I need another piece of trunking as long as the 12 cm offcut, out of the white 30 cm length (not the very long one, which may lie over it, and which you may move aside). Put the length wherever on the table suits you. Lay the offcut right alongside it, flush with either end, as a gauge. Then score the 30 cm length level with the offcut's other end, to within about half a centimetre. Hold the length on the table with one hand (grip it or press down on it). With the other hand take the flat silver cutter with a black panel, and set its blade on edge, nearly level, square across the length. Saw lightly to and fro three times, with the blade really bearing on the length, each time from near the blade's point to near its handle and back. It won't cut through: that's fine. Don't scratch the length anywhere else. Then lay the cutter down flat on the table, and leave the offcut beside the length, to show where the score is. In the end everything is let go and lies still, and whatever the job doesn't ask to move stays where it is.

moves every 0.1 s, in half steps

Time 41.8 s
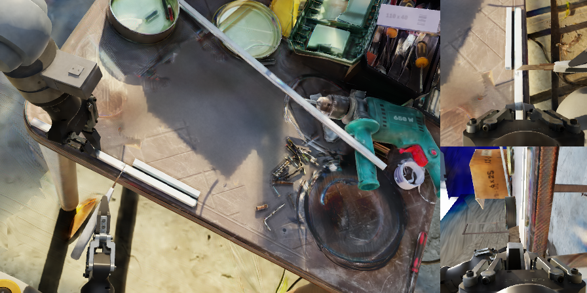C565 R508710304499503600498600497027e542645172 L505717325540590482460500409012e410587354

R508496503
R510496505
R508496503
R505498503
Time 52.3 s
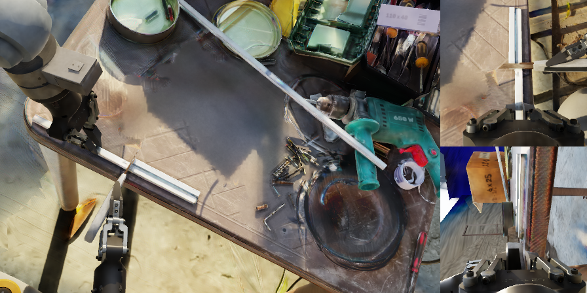C565 R513713311500503600499600497027e540650175 L505717326541589482459500409011e409587354

R494500487 L496506501
R494500487 L496506501
R494500487 L496506501
R493500485 L496506501
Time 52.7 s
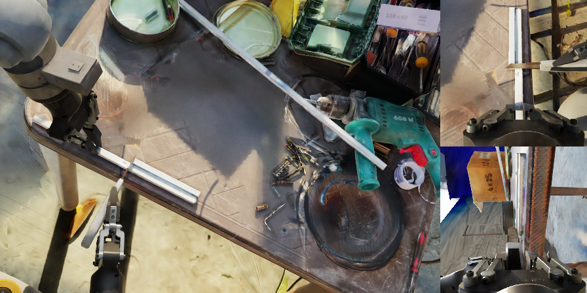C565 R512713308500503600499600497027e539649174 L505717326541589482459500409011e409587354

R494498487 L496506501
R494500487 L496506501
R494500487 L496506501
R494500487 L496506501
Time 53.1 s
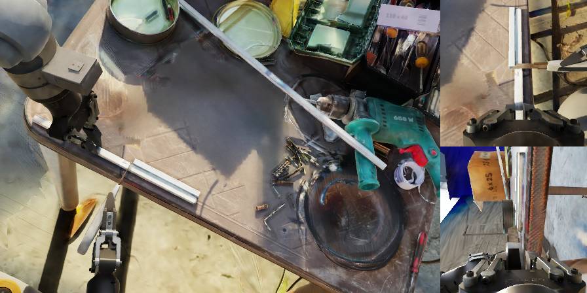C565 R511713306500503600499600497027e539648172 L505717326541589482459500409011e409587354

R500500497 L496506501
R504500507e495502497 L496506501
R508500512e494504500 L496506501
R509500513 L496506501
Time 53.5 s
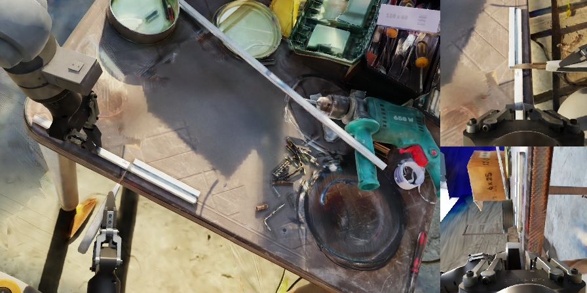C565 R511713307499503600499600497027e538648172 L505717326541589482459500409011e409587354

R509500513 L496506501
R507500515 L496506501
R509500516 L496506501
R509500516 L496506501
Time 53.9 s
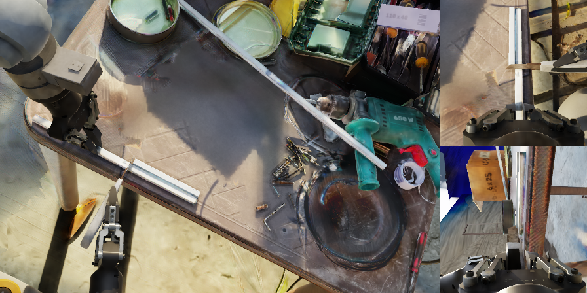C565 R512713309499503600499600497027e538649173 L505717326541589482459500409011e409587354

R510500515 L496506501
R510500515 L496506501
R510500515 L496506501
R510500515 L496506501
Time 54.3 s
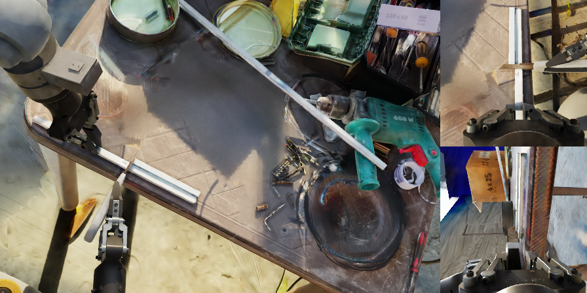C565 R513713311499503600499600497027e539650174 L505717326541589482459500409011e409587354

R509500516 L496506501
R509500516 L496506501
R509500513 L496506501
R505500503 L496506501
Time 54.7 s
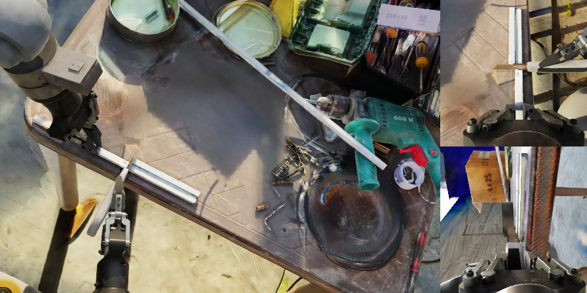C565 R514713313499503600499600497027e539651175 L505717326541589482459500409011e409587354

R500500494 L496506501
R498498491 L496506501
R497498490 L496506501
R497498487 L496506501
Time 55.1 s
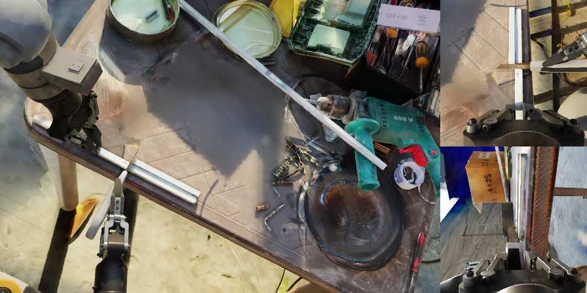C565 R513713312500503600499600497027e539650175 L505717326541589482459500409011e409587354

R497500487 L496506501
R494500487 L496506501
R494498487 L496506501
R494500487 L496506501
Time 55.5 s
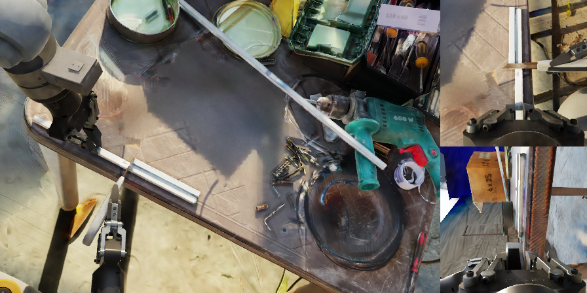C565 R513713309500503600499600497027e538650173 L505717326541589482459500409011e409587354

R494500487 L496506501
R494500487 L496506501
R494498487 L496506501
R494500487 L494506502
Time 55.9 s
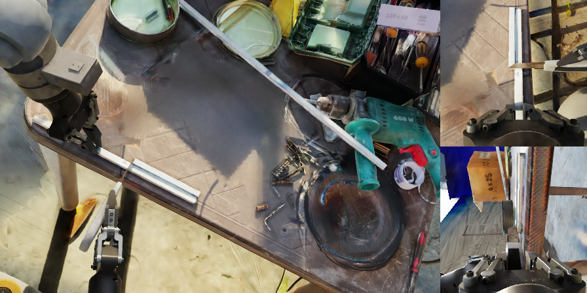C565 R512713307500503600499600497027e538649172 L505717326541589482459500409011e409587354

R494500487 L494506502
R495500488 L496506501
R496500493e492496491 L496506501
Re493498492 L494506502
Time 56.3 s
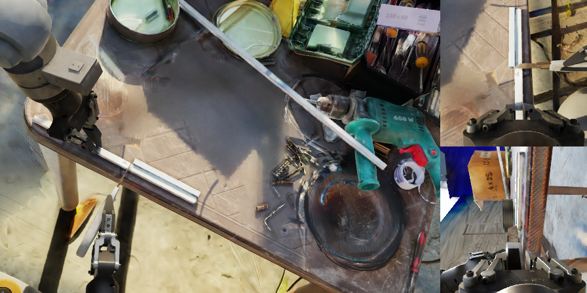C565 R511713305500503600499600497027e538648171 L505717326541589482459500409011e409587354

L494506502
L496506501
L496506501
L494506502
L494506502
L496506501
R504476502498500494490 L496506501
R505454503495500488490 L494506502
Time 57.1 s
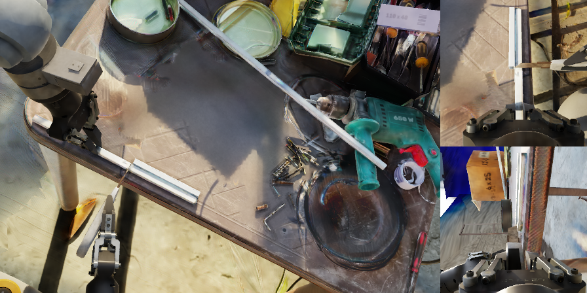C565 R511712305500506600502600494027e539646170 L505717326541589482459500409011e409587354

R519446513492498478490 L496504501
R528450523490498469490 L497502500
R540458531491500465490 L497500500
R540466534490498467490e526478506 L499500498
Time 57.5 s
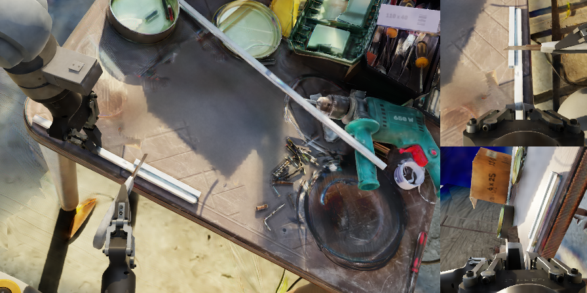C565 R517706309501516599523596485027e547638171 L505717326541589482460500409011e409587354

R547474536488498465490e521482506 L499500498500502500514
R548480535491500465490 L499498498500502500514
R547486536491500465490 L499498498498500501512
R550486539490500464490 L499494498
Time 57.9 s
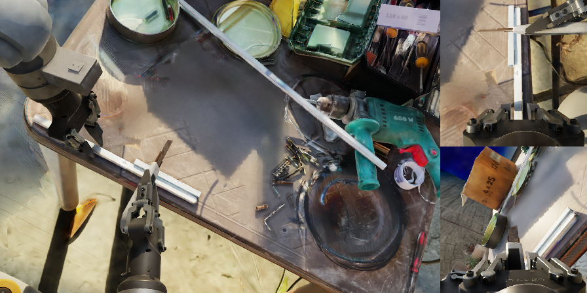C565 R527705315506525597547585475027e552636173 L505717326540590482459500409024e409586354

R548486538488498465490e512500514 L497468500
R547486536490498467490e505504509 L496440501
R544486533492500470490 L483430504
R536488530493500474490 L467434507
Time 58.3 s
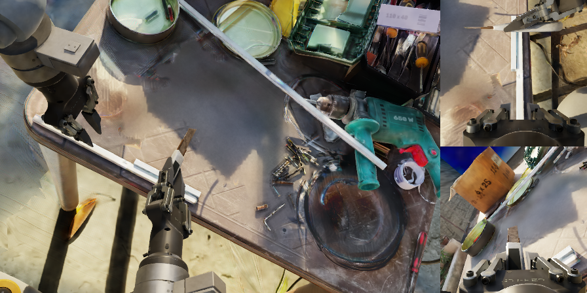C565 R535705320511532594563571469027e554636175 L503708328541590482459500409024e405581353

R531488526495498478490 L464446507
R532490528492498475490 L462450509
R540490531490498469490e506512519 L454450511
R528488526496498480490e500510513 L465464509
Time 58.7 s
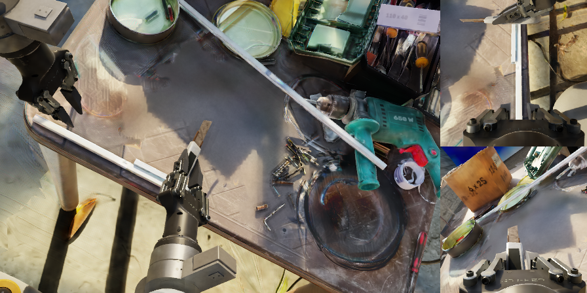C565 R543705325517537591576554464027e556637180 L495697332541590482460500409024e395572352

R532488528495500478490 L486484499
R540494531490500469490 L496496493
R547492539490498467490 L498498494
R545498537488498465490 L498498494e510484497
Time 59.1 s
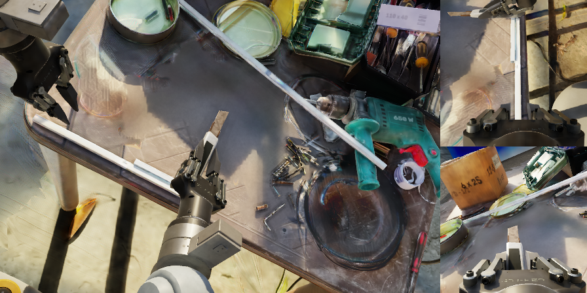C565 R550705329523540589585536462027e557639183 L494696332540590482459500409024e393571351

R547504536488500465490 L499498496e513482497
R543510537490500467490
R537522534488498465490
R533530529487498466490
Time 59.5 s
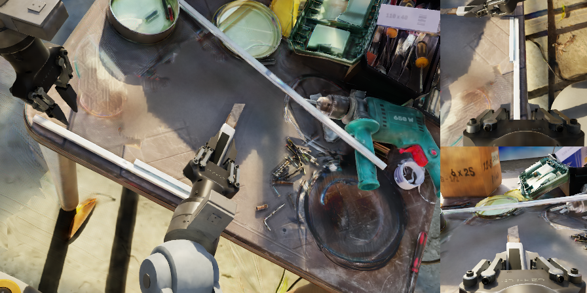C565 R559708335533541585591509460027e557645191 L493696331540590481459499409024e394569351

R520536523492500481490
R511538519e477534517
R505528512e481524506
R505514503
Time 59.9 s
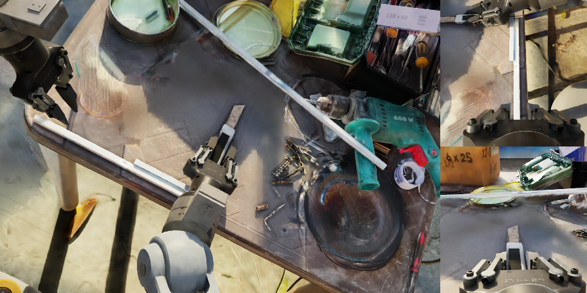C565 R561716338537542583591500460027e554651195 L493696331540590481459499409024e394569351

R503500503502500499518 Le509490498
R500496503503500500518 Le510488497
R495474494503500500516
R491452484502498499505
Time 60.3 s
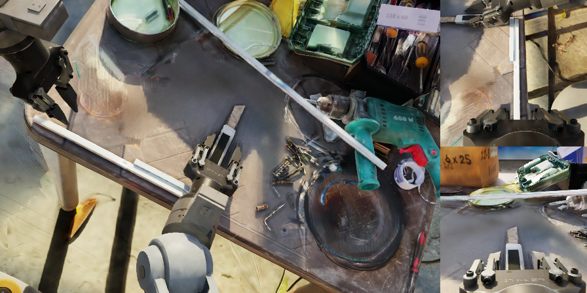C565 R562715337537541583591500459043e554650194 L493696331540590481459499409024e395567350

R486440478
R483444475
R482454476
R487468485
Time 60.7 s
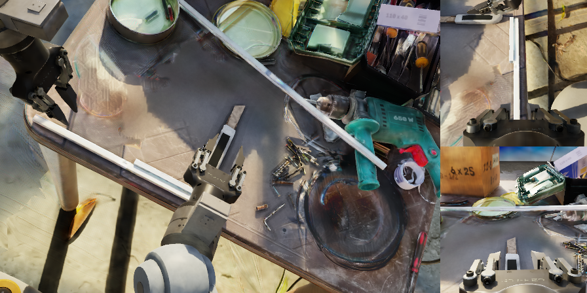C565 R559705332537541583592499460043e557643188 L493696331540590481459499409024e396567350

R490474488e500488484
R491476489e498490486
R491478489
R493482492
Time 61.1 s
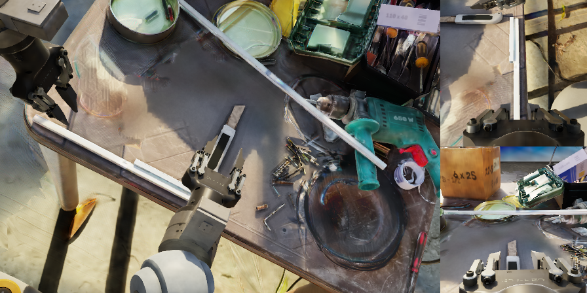C565 R558701329537541583592499460043e558641186 L493696331540590481459499409024e396567350

R493486492
R495484494
R495484494
R495484494
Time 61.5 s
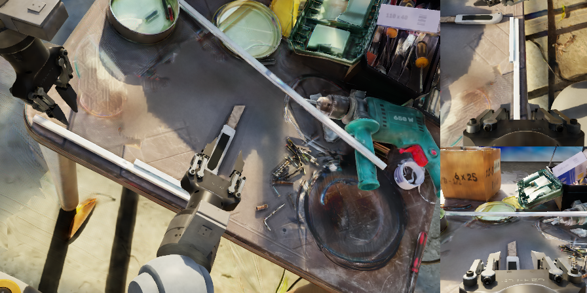C565 R557699327537541583592499460043e559638185 L493696331540590481459499409024e396567350

R497490497
R498492501
R500494503
R500496503
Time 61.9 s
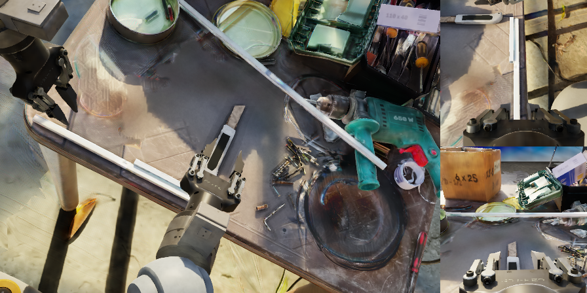C565 R557698327537541583592499460043e559638184 L493696331540590481459499409024e396567350

R500496503
R500496503
hold
hold
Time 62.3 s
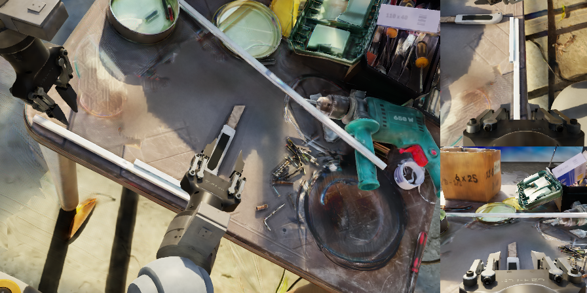C565 R557698327537541583592499460043e559638184 L493696331540590481459499409024e396567350

hold
hold
hold
hold
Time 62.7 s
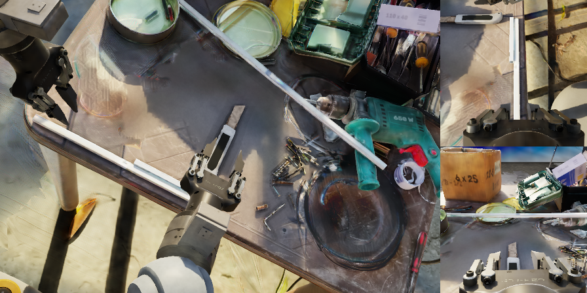C565 R557698327537541584592499460043e559638184 L493696331540590481459499409024e396567350

hold
hold
hold
hold
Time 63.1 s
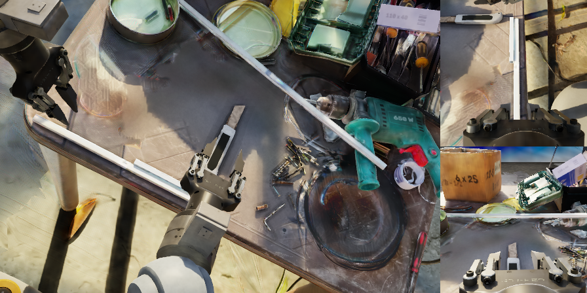C565 R557698327537541584592499460043e559638184 L493696331540590481459499409024e396567350

done
